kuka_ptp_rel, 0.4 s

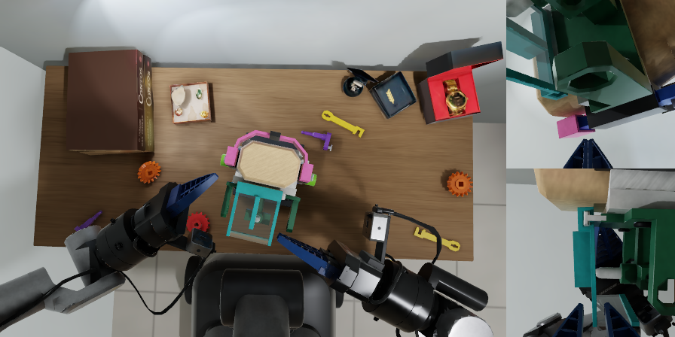R joints 34 -24 4 -137 -110 53 -94, 212 -27 302, 45 89 4, 8 0 -100, 14. L joints -20 71 -72 -113 -133 56 38, 309 95 295, 53 -81 26, 54 8 -84, 0. Camera 292 5 858, 6 4 -100, 1 -100 -4

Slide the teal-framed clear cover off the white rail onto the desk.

R: PTP_REL {A1 0.59, A2 -0.19, A3 -0.75, A4 -0.09, A5 -0.86, A6 0.50, A7 -0.41}
R: GRIP(14.6)
L: PTP_REL {A1 0.01, A2 0.42, A3 -0.10, A4 0.51, A5 -0.30, A6 0.72, A7 -0.65}
